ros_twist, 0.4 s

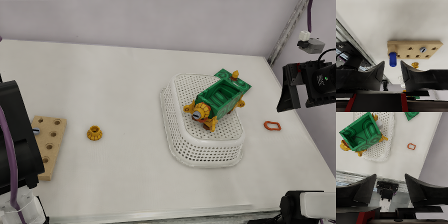R 219 -300 267, 56 11 -82, 18 -98 0, 90. L 208 363 91, -2 0 -100, 99 -12 -2, 52. Camera -249 190 731, 66 -24 -71, -15 -97 19

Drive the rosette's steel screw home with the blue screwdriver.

right_twist: {linear: {x: 0.000, y: 0.000, z: 0.000}, angular: {x: 0.00, y: 0.00, z: 0.00}}
right_gripper: {position: 0.091}
left_twist: {linear: {x: 0.001, y: -0.001, z: 0.002}, angular: {x: -0.01, y: 0.01, z: 0.00}}
left_gripper: {position: 0.052}
